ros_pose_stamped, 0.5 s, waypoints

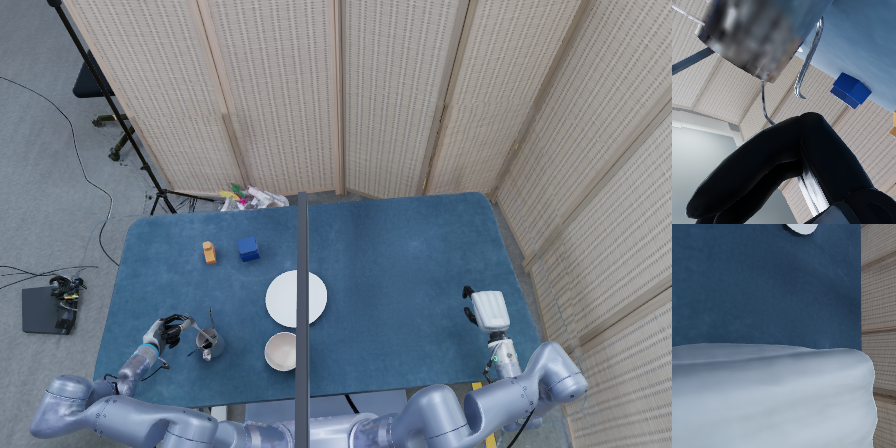R 333 -406 233, 46 47 -75, 83 8 56, 24, tips -13 100 106, -31 123 131, -29 79 78, -42 81 65, -57 77 56. L 375 393 116, 60 -80 -3, 65 51 -56, 2, tips 9 97 103, 29 106 138, 31 72 91, 42 74 73, 59 72 66. Camera -94 -32 1301, 55 -2 -83, -6 -100 -1
right_pose: {position: {x: 0.3328, y: -0.4059, z: 0.2326}, orientation: {x: 0.581, y: 0.734, z: 0.349, w: 0.038}}
right_gripper: {position: 0.0238}
right_thumb: {thumb_x: -0.0132, thumb_y: 0.1003, thumb_z: 0.1057}
right_index: {index_x: -0.0311, index_y: 0.1230, index_z: 0.1309}
right_middle: {middle_x: -0.0291, middle_y: 0.0787, middle_z: 0.0779}
right_ring: {ring_x: -0.0424, ring_y: 0.0812, ring_z: 0.0652}
right_little: {little_x: -0.0567, little_y: 0.0769, little_z: 0.0564}
left_pose: {position: {x: 0.3752, y: 0.3929, z: 0.1164}, orientation: {x: 0.119, y: 0.708, z: -0.482, w: 0.502}}
left_gripper: {position: 0.0017}
left_thumb: {thumb_x: 0.0087, thumb_y: 0.0967, thumb_z: 0.1029}
left_index: {index_x: 0.0290, index_y: 0.1057, index_z: 0.1375}
left_middle: {middle_x: 0.0312, middle_y: 0.0719, middle_z: 0.0910}
left_ring: {ring_x: 0.0420, ring_y: 0.0737, ring_z: 0.0726}
left_little: {little_x: 0.0589, little_y: 0.0724, little_z: 0.0655}

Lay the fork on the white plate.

right_pose: {position: {x: 0.3326, y: -0.4058, z: 0.2323}, orientation: {x: 0.581, y: 0.734, z: 0.349, w: 0.038}}
right_gripper: {position: 0.0300}
right_index: {index_x: -0.0310, index_y: 0.1229, index_z: 0.1309}
left_pose: {position: {x: 0.3940, y: 0.4287, z: 0.2063}, orientation: {x: 0.124, y: 0.710, z: -0.480, w: 0.500}}
left_gripper: {position: 0.0000}
